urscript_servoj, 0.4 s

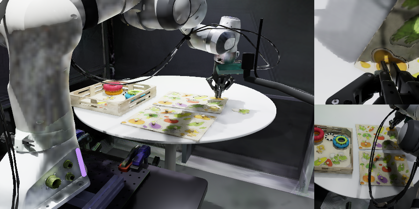R joints -20 71 4 -50 3 126 -51, 791 -214 23, 14 10 -98, -53 85 1, 11. Camera -346 -408 371, 86 38 -33, 40 -92 0
servoj([-0.3439, 1.2411, 0.0759, -0.8671, 0.0557, 2.1978, -0.8815])
rq_move(222)

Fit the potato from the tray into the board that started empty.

servoj([-0.3435, 1.2337, 0.0741, -0.8913, 0.0538, 2.2173, -0.8892])
rq_move(247)
